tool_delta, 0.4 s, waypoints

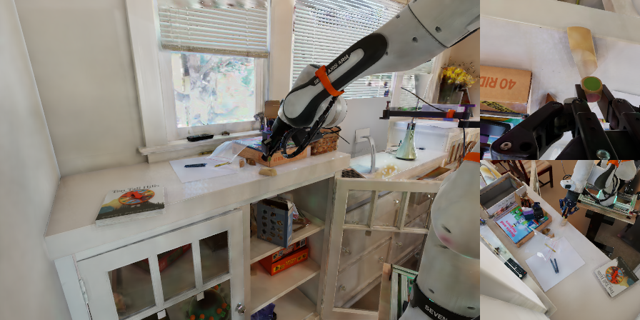R 93 238 818, -37 84 39, -72 0 -69, 19. Camera 697, -1 29 96, 100 2 0

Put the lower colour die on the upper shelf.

R553497463506522511481
